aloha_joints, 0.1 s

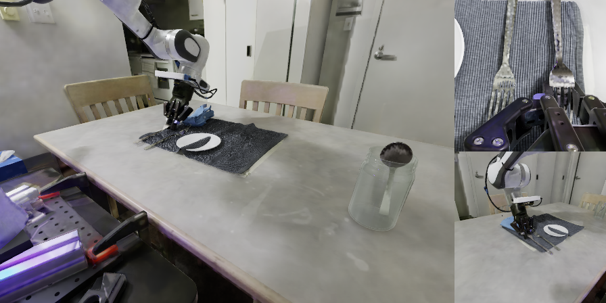R joints 38 63 -32 -71 34 91 -4, 545 206 19, -57 -2 -82, -5 100 1, 23. Camera 45 -443 299, 71 55 -44, 61 -79 -1
[0.667, 1.105, -0.558, -1.243, 0.601, 1.592, -0.067, 0.26]

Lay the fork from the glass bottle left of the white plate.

[0.670, 1.106, -0.561, -1.243, 0.602, 1.589, -0.056, 0.00]
